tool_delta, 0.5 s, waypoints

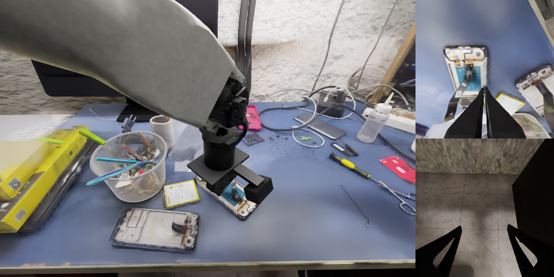R 360 754 274, -1 75 67, 100 -1 4, 89. L 20 335 253, 0 100 0, -72 0 -69, 3. Base. Camera 362, 0 61 79, 100 1 0

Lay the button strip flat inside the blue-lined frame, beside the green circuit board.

R500500500 L500498506500500500497 B500500500
